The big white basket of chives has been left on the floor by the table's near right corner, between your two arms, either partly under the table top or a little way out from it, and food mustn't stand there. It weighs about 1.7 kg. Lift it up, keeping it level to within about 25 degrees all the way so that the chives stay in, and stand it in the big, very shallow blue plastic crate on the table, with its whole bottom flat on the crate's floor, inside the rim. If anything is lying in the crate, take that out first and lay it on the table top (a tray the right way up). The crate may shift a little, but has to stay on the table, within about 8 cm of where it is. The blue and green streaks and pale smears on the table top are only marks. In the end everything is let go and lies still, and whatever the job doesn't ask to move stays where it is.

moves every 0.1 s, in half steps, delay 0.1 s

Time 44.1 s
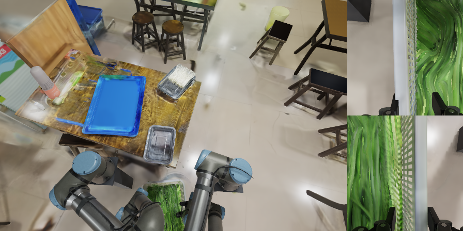C562 R525863236499599514600499508044 L450862231498598521600500509044

R485380438500506500490 L486382451500506500490
R485378440 L484380452
R485378440498506499490 L485380455500506500490
R484378444 L485380457
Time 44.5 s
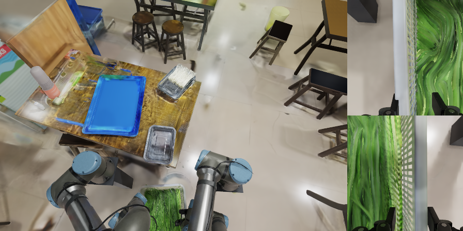C562 R523841226500599515600499505044 L448840222499598521600500506044

R483378446498506501490 L484380459500506500490
R482374452 L485376463500506500490
R483372454499506502490 L485374469500506500490
R483370462 L486372476500506500490
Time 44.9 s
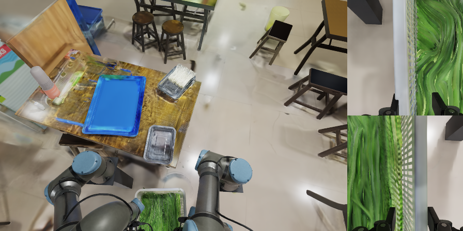C562 R520819216500599514600500502044 L445818215499598521600501503044

R484370467500506500490 L485372478
R483368477 L487370488501506498490
R486366482498506499490 L487368495
R486366496 L490366506500506500490
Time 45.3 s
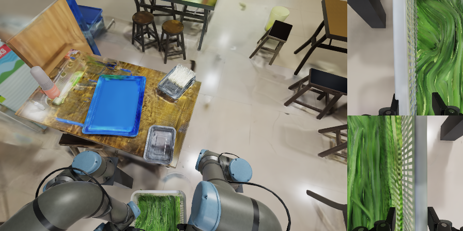C562 R517796211501599515600500499044 L442795212500598521600500500044

R489366501498504499490 L491366512
R490368516 L494370523
R492370523500504500490 L496370530499502498490
R495374536 L497374543
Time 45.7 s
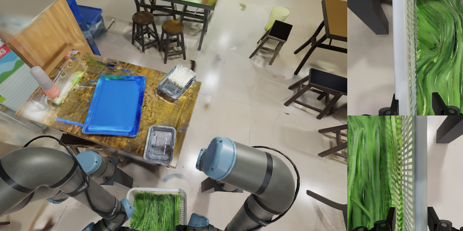C562 R515772213501599514600499497044 L440771215500598521600501498044

R495376542 L497376549501504498490
R496380553 L499380558
R497382557498502499490 L500382562
R499386566 L502386571
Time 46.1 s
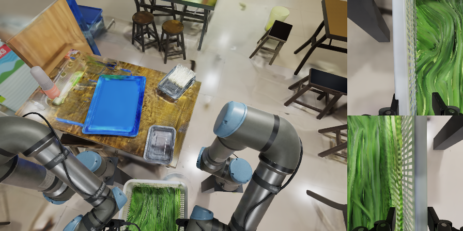C562 R515749221501599515600499496044 L439749224501598522600500496044

R500388570 L503390575498502499490
R502392579 L506392580
R501394581 L505394582
R502398587 L506398588
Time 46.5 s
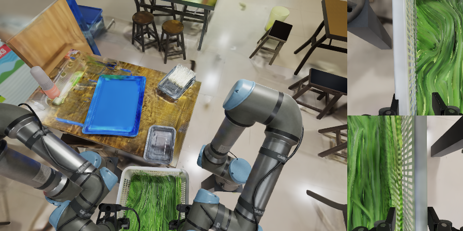C562 R515729234502599514600499495044 L440729238501598521600500495044

R502402587 L507400591
R504406594 L508404595
R504406594 L508406595
R505408599 L510408598
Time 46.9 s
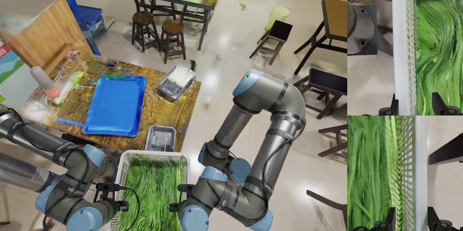C562 R516712251502599514600499495044 L440711255501598520600500495044

R505410599 L509410600
R505412600 L510412602
R504414602 L510412604
R504416604 L509414606
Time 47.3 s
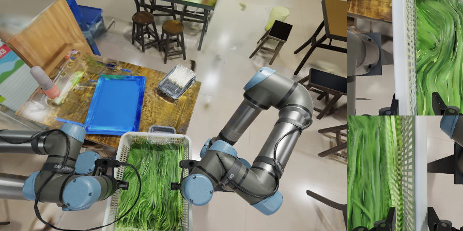C562 R517696269502599514600499495044 L442695273501598520600500495044

R503418606 L509416606
R505418607 L511418606
R505418607 L511418608
R505420607 L511420608
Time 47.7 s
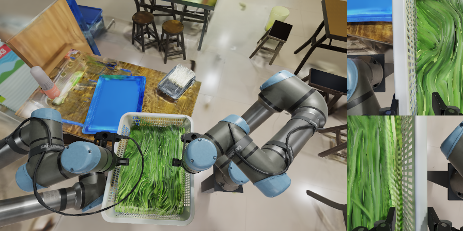C562 R518681288502599514600498495044 L443681292501598520600500495044

R503424606 L509422606
R504434594 L510430596
R502442585 L508438587
R502456565 L507454566
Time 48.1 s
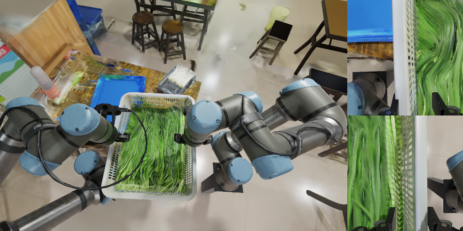C562 R520668307502599514600499495044 L444668310501598520600500495044

R500464554 L506462555
R499480527 L504480530
R498490514 L504488516
hold
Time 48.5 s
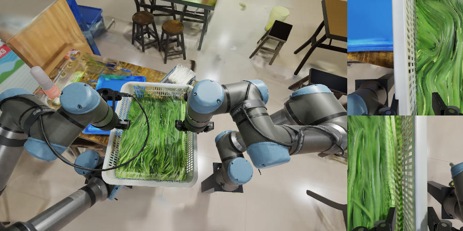C562 R520662315502599514600499495044 L445662319501598520600500495044

L501498502
hold
hold
hold
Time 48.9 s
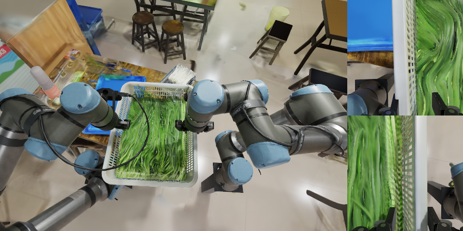C562 R520662315502599514600499495044 L445662319501598520600500495044

hold
R497494510 L501492511
R497488520 L503486521
R497486528 L500484531
R497488528 L500488531
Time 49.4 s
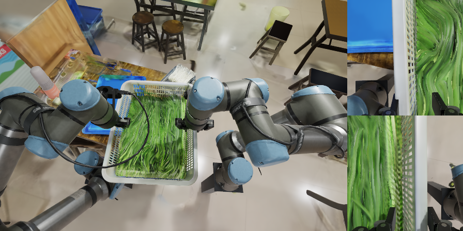C562 R520661317502599514600499495044 L445661321501598520600500495044

R494492530 L498492532
R494494531 L498494532
R492498531 L493496533
R492498531 L493498533
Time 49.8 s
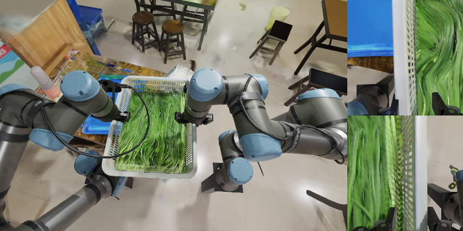C562 R520660323502599514600499495044 L444660326501598520600500495044

R490500530 L491500533
R492502531 L491502533
R490504530 L489504532
R490504530 L489506532
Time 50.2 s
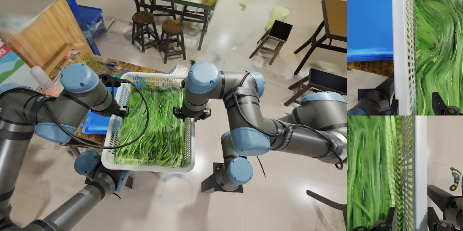C562 R518660328502599514600499495044 L443660331501598520600500495044

R488506530 L489506534
R490506529 L489506532
R489506528 L487506532
R488506530 L487506532
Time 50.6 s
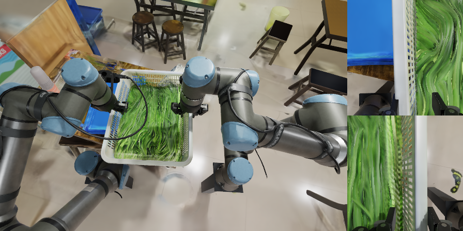C562 R516661333502599514600499495044 L441661337502598520600499495044

R486506529 L487506532
R489506528 L488506530
R487506527 L488506530
R487506527 L487508532
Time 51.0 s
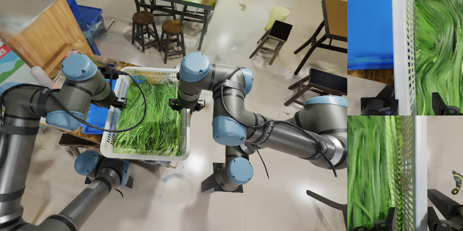C562 R514662338502599514600499495044 L439662342501598520600500495044

R486506529 L486508531
R487506527 L486508529
R485508527 L486508529
R485508527 L486510529
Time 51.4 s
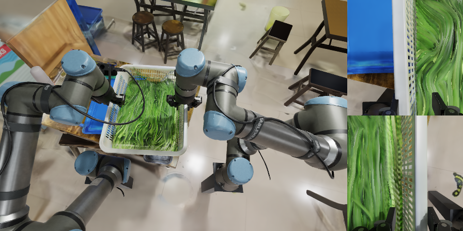C562 R512664343502599514600499495044 L436663347501598520600499495044

R485510527 L484510531
R485508527 L486510529
R485508525 L484510529
R485508527 L484510529
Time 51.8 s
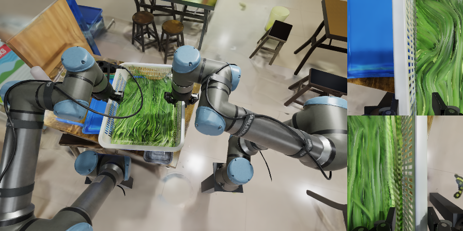C562 R509665348502599514600499495044 L434665352501598520600500495044

R483508526 L482510528
R485508527 L485510527
R483510525 L485510527
R483510525 L485510527
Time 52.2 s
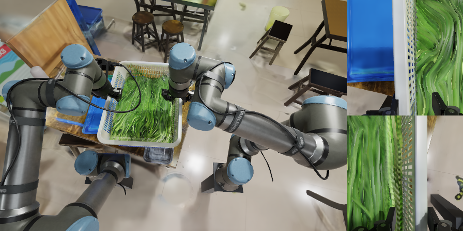C562 R507667353502599514600499495044 L431667357501598520600500495044

R483510526 L482512528
R483510526 L482512528
R483512526 L482512528
R483510525 L483512526
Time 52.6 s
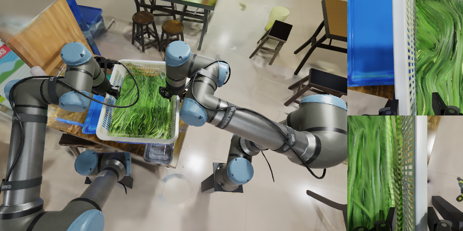C562 R504669357502599514600499495044 L428669361501598520600500495044

R483510525 L483512526
R481510524 L483512526
R481512524 L481514526
R482512522 L481512524
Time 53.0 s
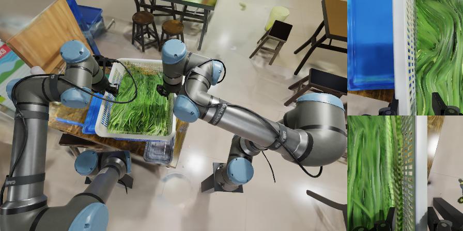C562 R501671362502599514600499495044 L425671366501598520600500495044

R482512522 L481512524
R482510522 L483512525
R481512524 L481514526
R481512524 L481514526
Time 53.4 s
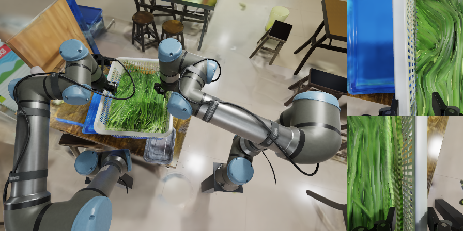C562 R498673366502599514600499495044 L422673370501598520600500495044

R479514524 L479514525
R482512522 L481514524
R480512522 L481514524
R480512522 L481514524
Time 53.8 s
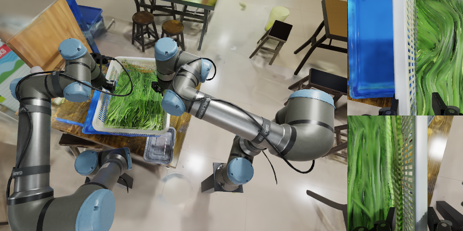C562 R494676370502599514600499495044 L419675374501598520600500495044

R479514524 L479516524
R480514522 L480514522
R480514522 L482514522
R480512520 L482514522
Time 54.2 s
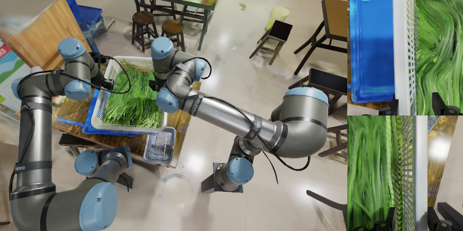C562 R491678374502599514600499495044 L416678378501598520600500495044

R480514522 L479516524
R478514521 L479516524
R477516523 L477516523
R480514520 L480516522
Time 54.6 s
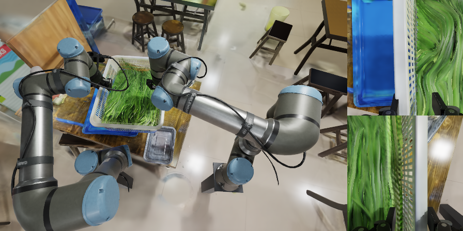C562 R488681377502599514600499495044 L412681381501598520600500495044

R480514520 L480516522
R480514520 L480516522
R478516521 L478516521
R478514519499502502490 L480516520
